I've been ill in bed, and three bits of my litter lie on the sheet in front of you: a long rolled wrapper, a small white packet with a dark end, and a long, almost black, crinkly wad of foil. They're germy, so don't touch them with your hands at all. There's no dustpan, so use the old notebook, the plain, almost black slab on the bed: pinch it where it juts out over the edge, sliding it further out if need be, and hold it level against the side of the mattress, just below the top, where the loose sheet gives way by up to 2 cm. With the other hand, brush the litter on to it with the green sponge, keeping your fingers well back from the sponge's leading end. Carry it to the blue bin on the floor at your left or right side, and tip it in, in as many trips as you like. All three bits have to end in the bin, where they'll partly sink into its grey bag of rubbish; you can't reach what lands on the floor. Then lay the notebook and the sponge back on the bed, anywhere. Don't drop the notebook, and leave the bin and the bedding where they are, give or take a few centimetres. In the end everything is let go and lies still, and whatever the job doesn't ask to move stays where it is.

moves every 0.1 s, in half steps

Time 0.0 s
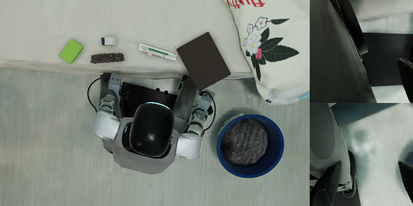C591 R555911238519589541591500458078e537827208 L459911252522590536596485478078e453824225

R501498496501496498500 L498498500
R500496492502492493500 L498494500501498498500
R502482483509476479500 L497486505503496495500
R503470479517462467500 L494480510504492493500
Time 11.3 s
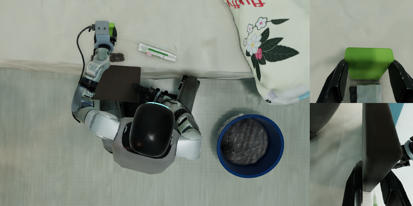C591 R476866256412504548499400507020e532826215 L452847314501559581600500498050e434814236

R490502494 L489494507
R488498495 L489494507
R488498493 L489494507
R488498493 L491494506
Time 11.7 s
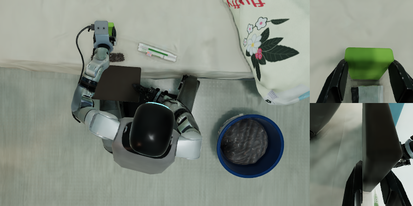C591 R476866256412504548499400507020e532826215 L451847314501558581600500499050e434814236

R488498493 L495496503
R490498494 L499496502
R495498497
hold
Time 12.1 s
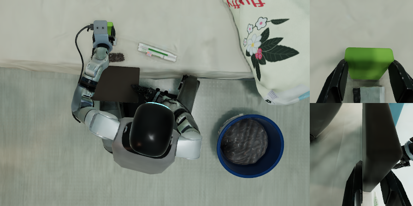C591 R475866256412504547499400507020e532826215 L450847315500558581600500500050e434814236

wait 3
R499500504
R499500506
R502502508
R504502507
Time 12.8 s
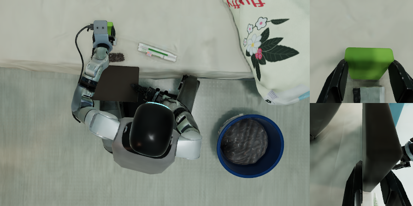C591 R474866257411504546499400507020e531826216 L450847315500558582600500500050e434814236

R502502508
R502500510
R502502510
R503502512
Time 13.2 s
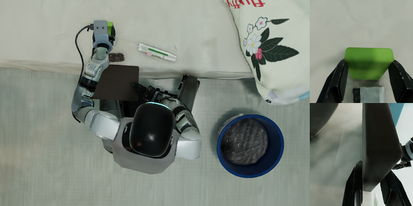C591 R474866258411504546499400507020e530826218 L450847315500558582600500500050e434814236

R503502512
R505502511
R505500513
R500500500500500500490
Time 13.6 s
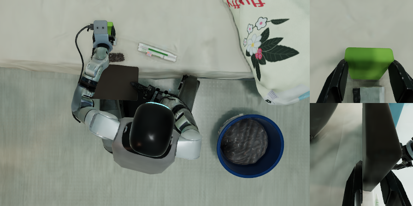C591 R474866258411504545500400508020e529825219 L450847315500558582600500500050e434814236

hold
hold
hold
hold
L501500494
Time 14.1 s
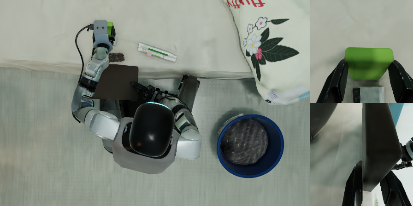C591 R474866258411503545500400508020e529825219 L450846315500558582600500500050e433814236

L500500490498502500490
L500500473
L496502460
L495500448496502501490
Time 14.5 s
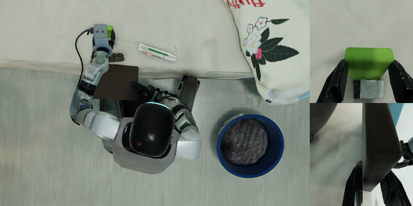C591 R474866258411503545500400508020e529825219 L450846310500558581600501499050e432814232

L498500443
L500500440
L500498440496502501490
L500500440
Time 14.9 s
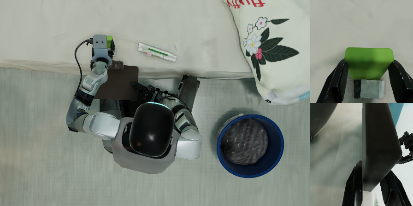C591 R474866258411503545500400508020e529825219 L450846300501560580600501498050e429813224

L500498442
L498500443498502500490
L501500444
L499498447
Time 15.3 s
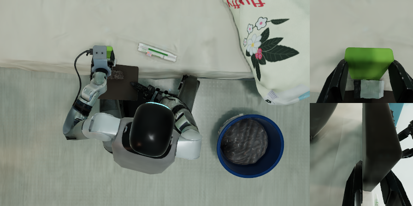C591 R474866258411503545500400508020e530825219 L450846289502561579600500497050e427811215

L499500447
L499500447498502500490
L501502446
L503502452
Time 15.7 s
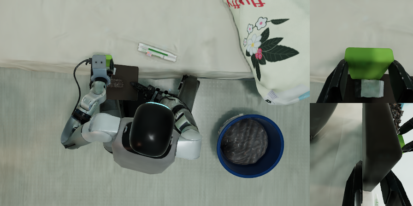C591 R474866258411503545500400508020e530825219 L450846281502561579600501496050e426808208

L504504456
L505504468
L502504475
L502504483
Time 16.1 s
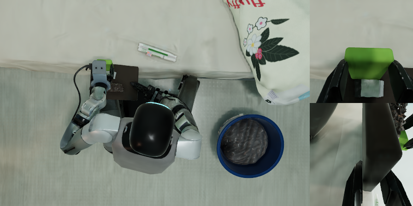C591 R474866258411503545500400508020e530825219 L450845277503560580600501496050e426806203

L501506485
L501508487
L501508487
L501508487
L499508488
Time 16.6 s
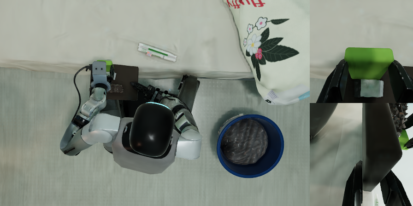C591 R474866258411504545500400508020e530825219 L450845277503561579600501496050e426805203

L500506492
L501504496
hold
hold
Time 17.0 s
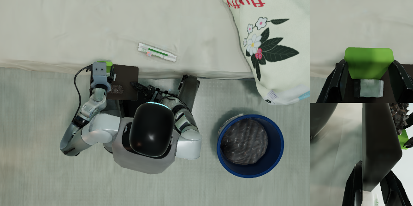C591 R474866258411504545500400508020e530825219 L450846276503561579600500496050e426805203

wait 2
L500496508
L502492516
R506500499 L513482536500504500490
R511500495 L523472552504506499490
R529500491500502498490 L544472563504508499490
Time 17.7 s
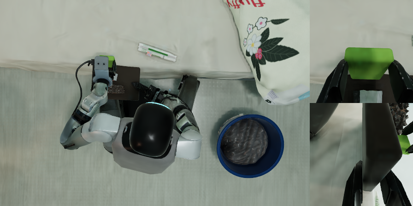C591 R476867258411504546499400507020e532825218 L454842283506560580600500493050e426808210

R538498487 L558478562502508500490
R550494486 L572490557498510500490
R555490491 L579500546496510501490
R566492492 L585504543496510501490
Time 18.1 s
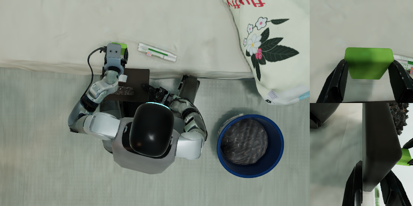C591 R487867256412506546496400507020e539825215 L467838294511557581599499488050e432815225

R564492493499500504490 L588506540497510503490
R568496494 L590510538497510503490
R569496495 L592510537499508504490
R567496498 L589512536499508504490
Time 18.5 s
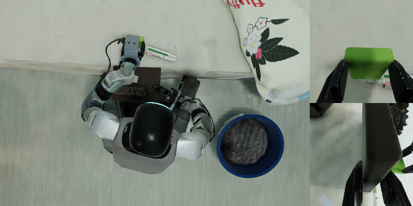C591 R498866256412504547498400506020e545823215 L483839301516558580598498482050e443819236

R567500496 L587512536501508504490
R565504494 L583518529499508504490
R561504495496500499490 L578520526501506504490
R550506496 L563524515501506504490
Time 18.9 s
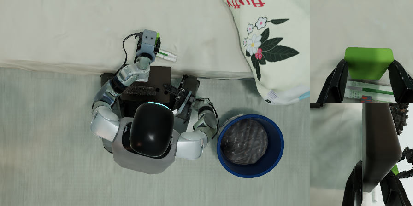C591 R509865257412503547499400506020e547822218 L497843305518559579598499479050e454820242

R541506498 L545524507
R526508498 L525516502
R520508497495500497490 L517504502
R516506498 L513496503
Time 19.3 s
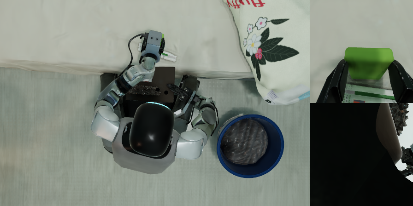C591 R512865257412504547500400507020e545821222 L500847305517559579598501479050e457820243

R512504499 L511494503
R508502498 L511494502
R506502499 L511494502
R506502499 L511494502
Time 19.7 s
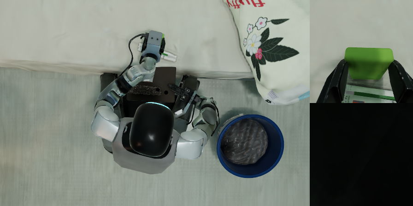C591 R513865257412504546499400507020e546821222 L501847305517558579598501478050e457820243

R504504499 L509494502
R504504499 L505496503
L502496501
hold
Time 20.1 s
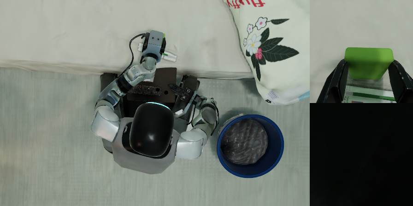C591 R513866257412505547498400508020e545821222 L501847305518558579597501478050e457820243

L502496501
hold
hold
hold
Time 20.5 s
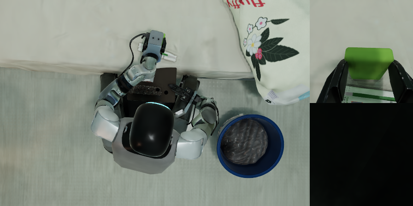C591 R513866256412505547498400508020e545821222 L502847305518558579597501477050e457820243

hold
L499500494498498499490
L498500490
L494500475498494500490
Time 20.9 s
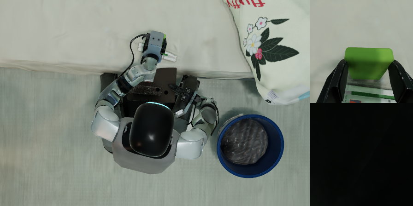C591 R513866256412505547498400508020e545821222 L502846304518558579598500478050e457820242

L489502462496490501490
L487500448496488501490
L488500441494486501490
L489502439496486501490
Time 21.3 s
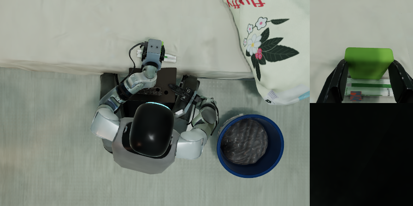C591 R513866256412505547498400508020e545821222 L500846296511561579599500486050e457823236

L489502439496488501490
L490502441498488500490
L488502443499488502490
L492504449499490502490
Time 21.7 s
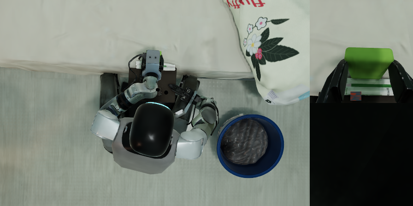C591 R513866256412505547498400508020e545821222 L498846286505562578600500493050e457824229

L492506452499494502490
L496506466
L496504476500498500490
L499504486e505502478
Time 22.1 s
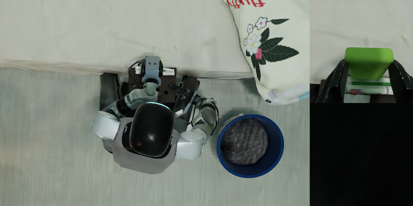C591 R513866256412505547498400508020e545821222 L497847281503562578600500496050e456825225

L498504490e506502482
L498504492
L495504495
L497504495
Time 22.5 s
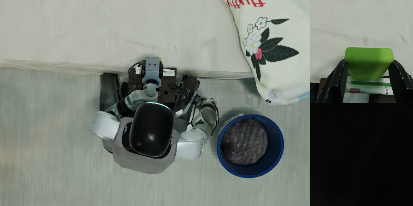C591 R513866256412505547498400508020e545821222 L498847281504562579600500496050e457825223

L497506495
L497504495
L499504496
hold
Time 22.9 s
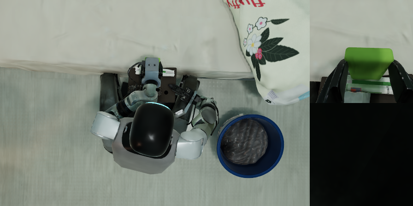C591 R513866256412505547498400508020e545821222 L497847280503562578600500496050e457825223

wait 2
L499496502
L499492506
R500498500 L494482516
L484470527
R500496498 L465462535
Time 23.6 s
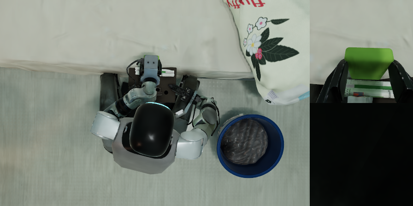C591 R513866256411506546498400508020e546821221 L495844283503562578600501496050e457825225

R500494498 L449458537
R505490495 L435460537e481496515
R499482494 L430462534e478496512
R504474491502504501490 L423466529
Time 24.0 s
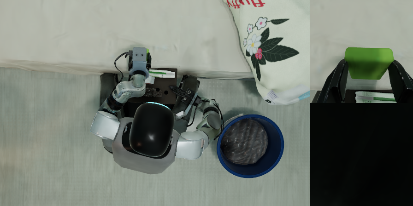C591 R514865254412507546497400509020e551820217 L484838289502562578600501496050e453824227

R504466491 L420470526
R504456493505506505490e547474464 L419474524
R511450495505506505490e545470466 L417476522
R515446494505510505490 L416478520
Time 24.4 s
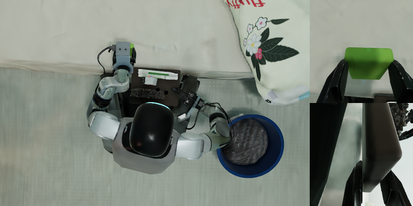C591 R517859252413506549497400507020e559816210 L470835292502563578600502496050e444821229

R517442492506510507490 L416476519
R528436505507520504490 L428478518
R534432514510526506490 L438482515
R544436526507536504490 L453488511
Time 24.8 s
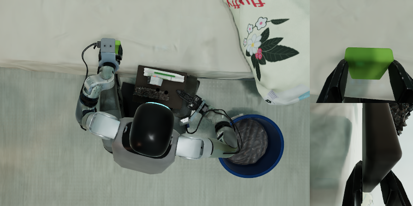C591 R522850251419504558498400505020e564810201 L459832295503563578600501495050e436818228

R543438535507540504490 L465490509
R547448540507546502490 L479492507
R547450542507548502490 L487492505
R551454533504550501490 L491494504
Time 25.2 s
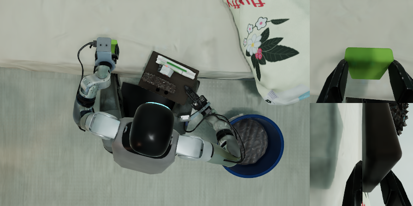C591 R530843256437503577501400504020e566805194 L456832295504563578600500495050e434817227

R555456524504550499490 L491494504
R557458507504550499490 L491494504
R559460496506550501490 L491494504
R561464481504550499490 L493496504
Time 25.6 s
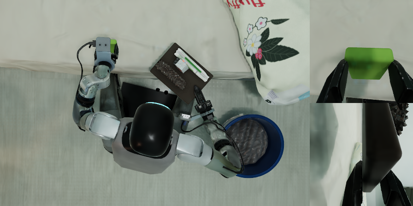C591 R539839255463504593502400505020e565801185 L456831295504563578600500495050e434816228

R562464475506550499490 L497498503
R562462466506552499490
R562462460506552499490
R563464454506552499490
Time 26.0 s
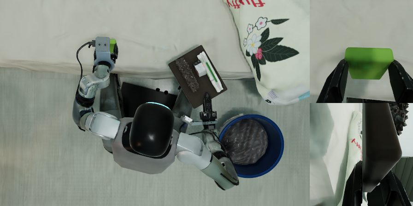C591 R550835248494503600503400504020e562796176 L455831295503563578600500496050e434816228

R562466450505550497490
R561468446505550497490
R560470442503550497490
R559470438504552499490
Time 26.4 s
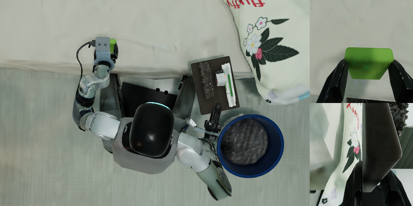C591 R561832237527502596503400502020e556793168 L455831295503563578600500496050e433816228

R558472434504552499490
R558476432501550498490 Le492494500
R556480433501548498490 Le492494500
R553486429501550498490
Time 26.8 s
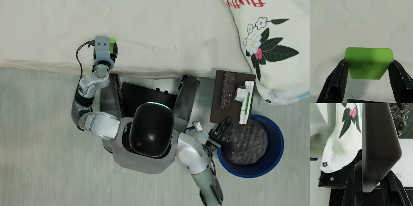C591 R572829225556502583503400500020e549790162 L455830296503562579600500496050e433816228

R548490428502550500490 L503504495
R543498424500550500490 L499504496
R537504423498548500490
R526518422498548500490
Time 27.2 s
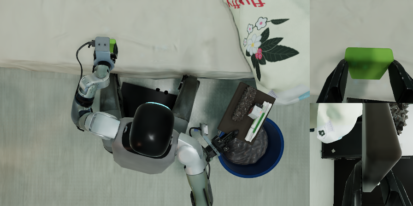C591 R579831212580501560505400496020e541792160 L455831295503563578600500496050e433816227

R519532419496546501490
R500550426497540503490
R486560433497532503490
R469566450497522503490
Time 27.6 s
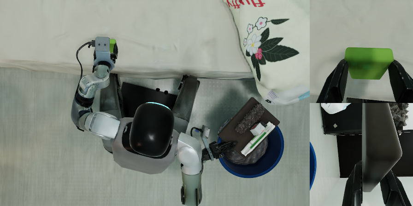C591 R579840201592503538506400494020e533799161 L455831295503563578600500496050e433816227

R461568458497516505490
R461568466499512506490
R463568468500510510490
R468568471504510516490
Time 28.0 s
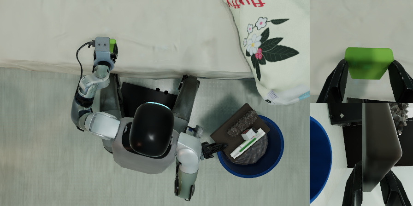C591 R573853197595507529511401490020e528807165 L455831295503563578600500496050e432816227

R471568472507512521490e474524519
R481560480512510526490e479516513
R492552483515508527490
R504538493517504527490
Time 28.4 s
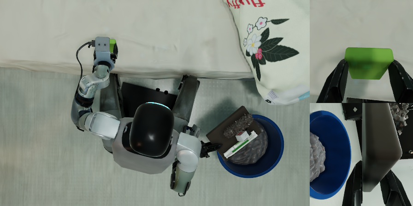C591 R569864196595519524524405480020e525811169 L455831295503563578600500496050e432816227

R505536495518506531490
R509528496515506529490
R512522499517504529490
R513514503516504525490
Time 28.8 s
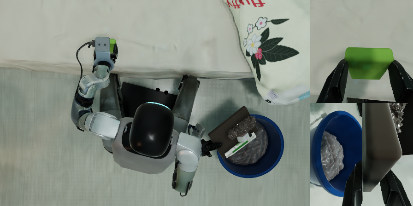C591 R571870197591533523539413469020e527811169 L455831295503563578600500496050e432816227

R513510503515502521490
R510504498508500515490
R507500494504500509490
R504498493
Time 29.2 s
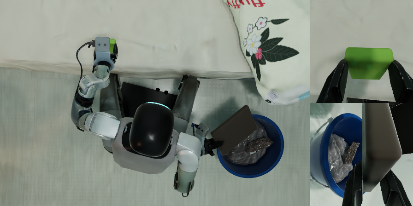C591 R572871198589539524545419463020e528811168 L455831295503563578600500496050e432816227

R502496491
R502496491
R502494491
R502494491
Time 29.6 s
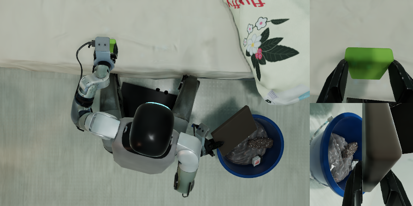C591 R572871197589539524546419463020e528811168 L455831295503563578600500496050e432816227

R501496494
hold
hold
hold
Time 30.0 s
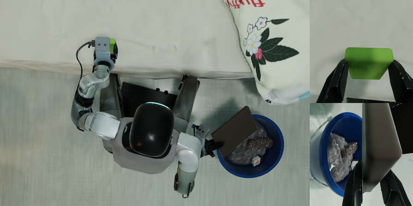C591 R572871197589540524546419463020e528810168 L455831295503563578600500496050e432815228

hold
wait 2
R497494505500494498490 L502502501497506505490
R492488508499488494490 L502504501494510510490
R479470524497474486490 L504514501484526520490
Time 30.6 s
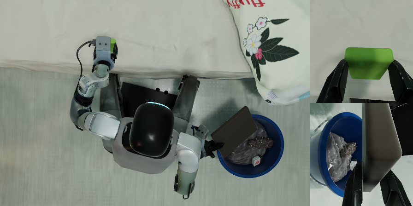C591 R572870197588538527546418466020e528809167 L455831296504564577600504492050e431814230

R468456539497464480490 L508522500477540530490
R461442551498452474490 L510528500469552541490
R455438558497446470490 L512534497464558546490
R452436563496442468490 L507536494462560548490e474414572
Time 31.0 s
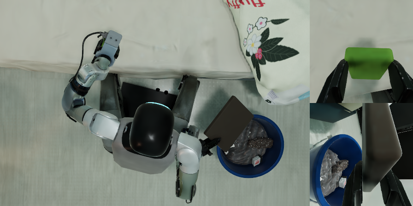C591 R566861204583527550540411481020e530805164 L458834297510577563588523458050e427805240

R450438566496442468490 L499540494460558549490e484408570
R453438567498440467490 L497538495464552546490
R453440569498442467490 L502536493466546539490
R456446573500442467490 L494534493471542540490
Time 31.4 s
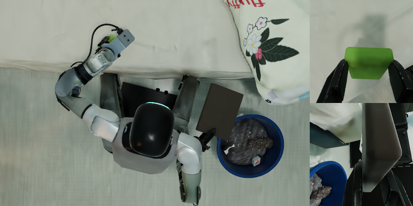C591 R559851215564514575526404495020e534802162 L460838296507590544560531426050e427791252

R459450578500442467490 L489528497475540541490
R471470593501444469490 L488526501477540539490
R485484607503446470490 L488524501477540539490
R490502618504454476490 L489524505477542541490
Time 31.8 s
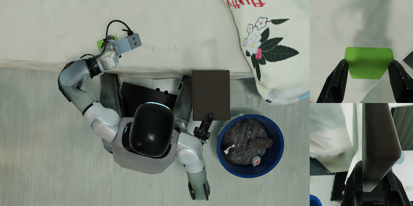C591 R555846231537504593509400501020e542804166 L460842295497596529531528409050e433784259

R493514621503460481490 L488526503476544543490
R485520617503472487490 L493528504476548545490
R478520610500476492490 L491530504475552547490
R471520602501484496490 L492538500475552547490
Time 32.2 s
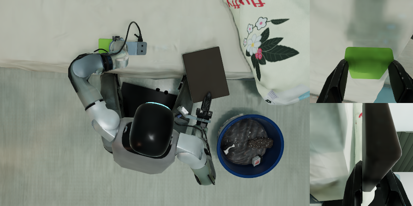C591 R553849252520501598501400501020e547813177 L461848293480597515494514401050e442782266

R472518595500486498490 L489544497475550547490
R473520585500490498490 L487548497484534535490
R475522576500492498490 L492548502494524524490
R480528561500494498490 L492538510501510512490
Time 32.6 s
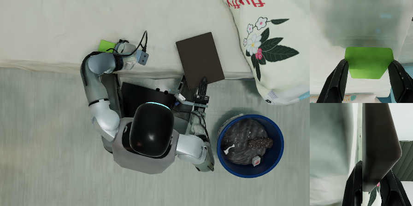C591 R549854266514503599501400503020e546820188 L459858289464593508471497404050e450786268

R482530552502494500490 L499530513504506507490
R488526534 L498516519507500502490
R491520523 L501506520506500501490
R496508516504498499490 L503498520506500501490
